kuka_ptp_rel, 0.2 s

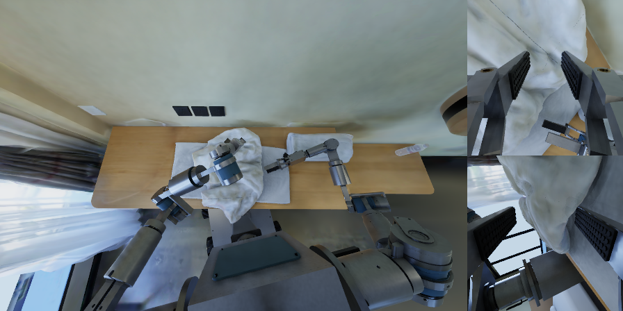R joints 119 -56 -101 -65 104 102 8, 350 -201 95, -11 92 -37, -14 -38 -91, 70. L joints -138 -109 155 -88 -23 101 -110, 491 -65 187, 33 -27 -90, 47 -78 41, 39. Camera 246 20 874, 28 -6 -96, -21 -98 0

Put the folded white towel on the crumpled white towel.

R: PTP_REL {A1 0.35, A2 1.03, A3 0.47, A4 0.42, A5 0.55, A6 1.01, A7 -0.39}
R: GRIP(71.0)
L: PTP_REL {A1 -0.80, A2 -0.03, A3 -0.96, A4 -0.82, A5 -0.39, A6 1.58, A7 -0.59}
L: GRIP(40.6)
